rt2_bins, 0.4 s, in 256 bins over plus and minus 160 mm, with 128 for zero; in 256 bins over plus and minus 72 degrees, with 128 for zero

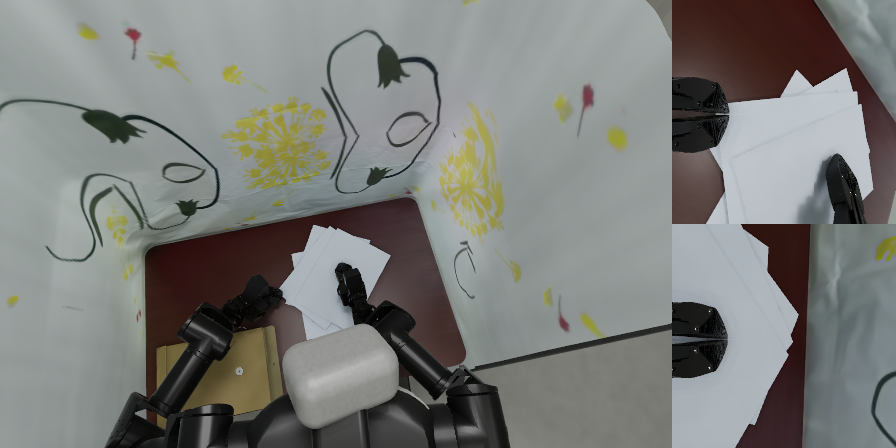R 486 -38 18, 82 19 -54, 22 -98 0, 0. L 410 174 17, 44 -49 -75, -76 -66 -1, 0. Camera 70 -3 1301, 41 -2 -91, -8 -100 -1

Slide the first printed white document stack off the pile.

0 128 128 127 128 128 128 255 146 104 133 125 126 131 255
